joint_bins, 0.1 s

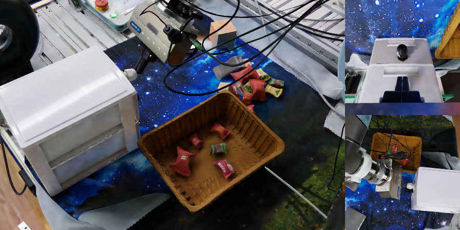R joints -21 -77 90 -91 -54 70, 593 97 163, 6 61 -79, -100 10 0, 0. Camera 123 411 724, 46 -40 -79, -65 -76 1

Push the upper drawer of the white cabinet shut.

128 128 128 128 128 128 0
